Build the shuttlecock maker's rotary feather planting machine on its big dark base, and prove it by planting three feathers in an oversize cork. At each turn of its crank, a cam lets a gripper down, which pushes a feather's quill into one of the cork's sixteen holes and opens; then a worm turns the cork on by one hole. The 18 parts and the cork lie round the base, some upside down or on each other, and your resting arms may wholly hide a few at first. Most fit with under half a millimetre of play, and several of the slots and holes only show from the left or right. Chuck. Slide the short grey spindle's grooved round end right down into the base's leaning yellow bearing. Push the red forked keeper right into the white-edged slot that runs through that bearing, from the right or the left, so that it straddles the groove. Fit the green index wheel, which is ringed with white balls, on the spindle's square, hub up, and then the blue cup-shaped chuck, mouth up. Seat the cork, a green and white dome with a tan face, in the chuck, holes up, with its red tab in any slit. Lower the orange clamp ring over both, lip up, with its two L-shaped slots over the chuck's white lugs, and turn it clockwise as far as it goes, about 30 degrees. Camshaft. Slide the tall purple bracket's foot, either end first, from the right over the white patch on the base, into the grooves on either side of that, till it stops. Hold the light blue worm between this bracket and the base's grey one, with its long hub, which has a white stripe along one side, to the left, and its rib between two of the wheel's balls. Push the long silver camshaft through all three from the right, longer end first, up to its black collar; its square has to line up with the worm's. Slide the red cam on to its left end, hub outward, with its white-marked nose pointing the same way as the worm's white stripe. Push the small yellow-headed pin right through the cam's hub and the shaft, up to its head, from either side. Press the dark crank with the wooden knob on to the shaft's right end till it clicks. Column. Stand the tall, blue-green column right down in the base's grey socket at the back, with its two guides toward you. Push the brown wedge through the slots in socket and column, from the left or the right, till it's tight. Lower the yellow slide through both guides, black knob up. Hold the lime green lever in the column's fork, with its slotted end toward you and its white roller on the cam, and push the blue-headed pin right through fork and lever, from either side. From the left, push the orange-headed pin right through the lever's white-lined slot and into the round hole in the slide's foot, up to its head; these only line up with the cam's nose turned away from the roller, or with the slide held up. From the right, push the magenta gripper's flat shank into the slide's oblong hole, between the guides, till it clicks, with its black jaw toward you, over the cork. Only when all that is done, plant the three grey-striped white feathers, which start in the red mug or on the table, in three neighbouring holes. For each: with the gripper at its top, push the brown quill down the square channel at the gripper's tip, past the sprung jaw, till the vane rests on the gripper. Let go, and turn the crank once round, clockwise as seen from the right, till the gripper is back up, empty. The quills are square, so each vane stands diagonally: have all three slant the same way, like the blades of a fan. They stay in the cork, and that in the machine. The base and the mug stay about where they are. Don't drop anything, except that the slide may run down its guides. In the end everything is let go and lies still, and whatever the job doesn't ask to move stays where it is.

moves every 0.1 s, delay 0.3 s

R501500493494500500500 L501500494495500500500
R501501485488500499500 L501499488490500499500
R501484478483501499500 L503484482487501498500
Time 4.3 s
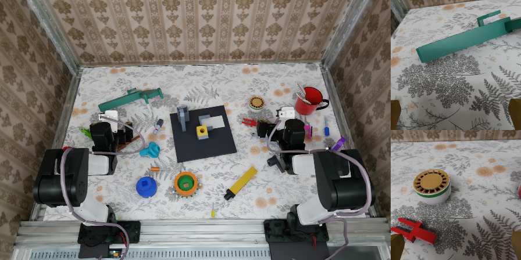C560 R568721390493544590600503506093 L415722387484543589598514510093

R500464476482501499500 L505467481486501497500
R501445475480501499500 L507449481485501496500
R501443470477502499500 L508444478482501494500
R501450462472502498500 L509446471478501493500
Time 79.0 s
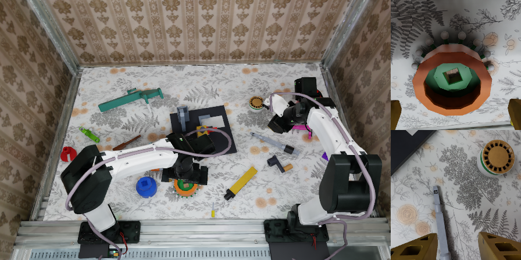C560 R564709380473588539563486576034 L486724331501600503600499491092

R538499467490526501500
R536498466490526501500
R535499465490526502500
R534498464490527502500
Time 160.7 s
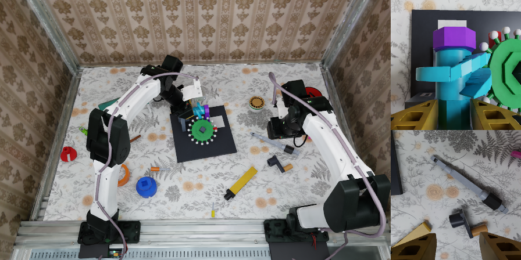C560 R564703363495596526599502512036 L492709392551586505518495402026

hold
R503501498498494500500
R506502497496489500500
R510507499496482501500
R512511502497477502500
R514514504499474503507
R515517503499471504507
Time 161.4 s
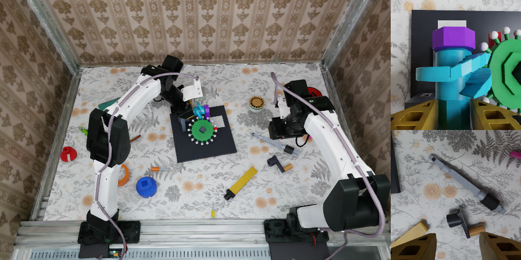C560 R566703363495597525599502515036 L492709392550586505518495402026

R515521502500470505509
R514521504502469505506
R512520505506469506500
R512519506508469507500
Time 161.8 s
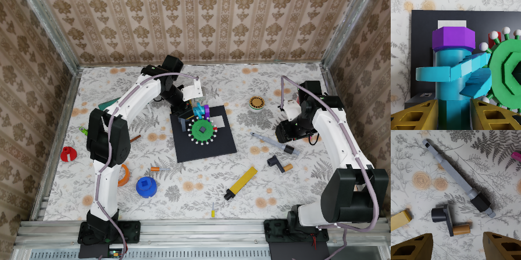C560 R572708363489598518594505533043 L492709392550586505518495402026

R511519507510470507500
R511519507511470507500
R509518507513471507500
R509518506515471507500
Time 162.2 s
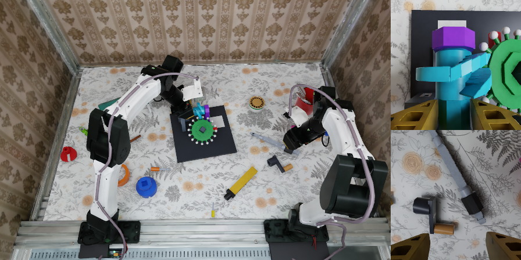C560 R579715362480597515584509554048 L492709392550586505518495402026

R507517505515475506500
R505515505513478505500
R502513505512482504500
R500508506510487504500
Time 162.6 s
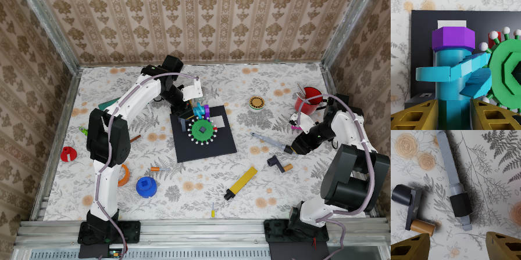C560 R585721362471594517569508572048 L492709392550586505518495402026

R498507504508490504500
R497507503506492504500
R497509502505493504500
R497510501504494504500
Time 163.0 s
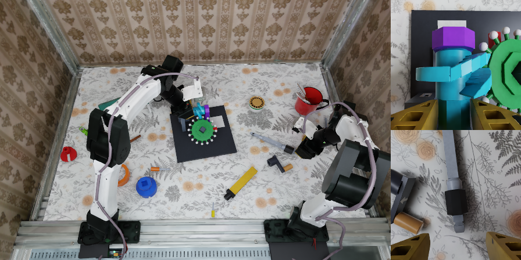C560 R587725361467592520558503581048 L492709392550586505518495402026

R498509501504494503500
R498508501504495503500
R497505501504496503500
R496503502503497503500
